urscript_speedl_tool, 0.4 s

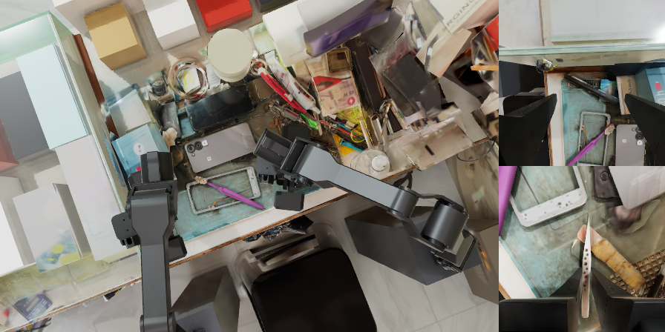R 86 1205 73, -15 99 1, 11 1 99, 9. L -193 1089 -37, -22 97 -12, -34 4 94, 82. Camera 1220, 0 100 7, 100 0 0

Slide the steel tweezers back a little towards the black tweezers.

speedl(in_tool([0.000, -0.003, -0.008, 0.01, 0.00, -0.08]), a=5) # right
rq_move(239) # right
speedl(in_tool([0.000, 0.000, 0.000, 0.00, 0.00, 0.00]), a=5) # left
rq_move(8) # left
